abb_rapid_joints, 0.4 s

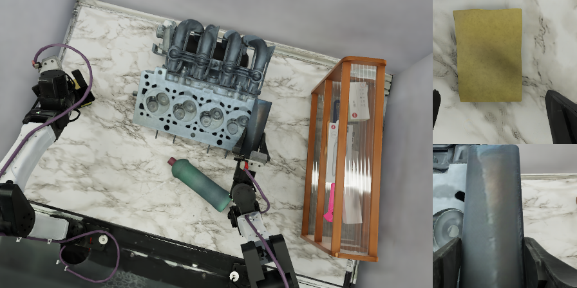R joints 30 107 32 82 29 -3, 427 -160 154, 99 0 11, 0 -100 0, 50. L joints 10 101 65 -14 -18 -21, 418 425 87, 54 42 -73, 60 -80 -1, 87. Camera 249 -94 1072, 13 4 -99, 25 -97 0
T_ROB_R: MoveAbsJ [29.8,106.9,32.0,81.8,29.4,-3.3], vmax, fine, tool0;
T_ROB_R: g_MoveTo 50.0;
T_ROB_L: MoveAbsJ [9.8,101.4,65.1,-13.8,-18.3,-20.8], vmax, fine, tool0;
T_ROB_L: g_MoveTo 87.4;

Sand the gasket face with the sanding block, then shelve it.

T_ROB_R: MoveAbsJ [29.1,111.0,35.1,85.4,28.6,-3.7], vmax, fine, tool0;
T_ROB_R: g_MoveTo 29.6;
